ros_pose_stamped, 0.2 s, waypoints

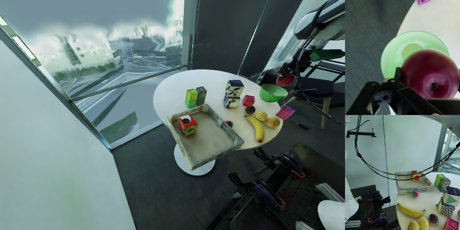R 467 -465 177, 0 -3 -100, 41 91 -3, 72. Camera 311 446 516, 59 -37 -72, -54 -84 -1
pose: {position: {x: 0.4666, y: -0.4653, z: 0.1772}, orientation: {x: 0.209, y: 0.978, z: -0.017, w: 0.001}}
gripper: {position: 0.0719}

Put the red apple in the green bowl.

pose: {position: {x: 0.4835, y: -0.4861, z: 0.1537}, orientation: {x: 0.162, y: 0.987, z: -0.002, w: -0.001}}
gripper: {position: 0.0322}
